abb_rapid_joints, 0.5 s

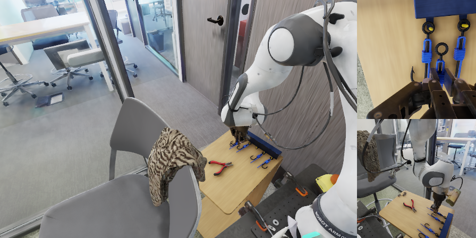R joints -8 38 -7 -132 21 166 -123, 460 -138 55, -3 4 -100, -100 2 3, 14. Camera 70 435 840, 65 -35 -67, -54 -83 -9
MoveAbsJ [-7.9,37.7,-6.5,-132.0,20.8,166.4,-123.3], vmax, fine, tool0;
g_MoveTo 14.2;

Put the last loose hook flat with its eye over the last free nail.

MoveAbsJ [-21.5,33.2,0.4,-144.4,22.8,176.7,-133.1], vmax, fine, tool0;
g_MoveTo 0.2;
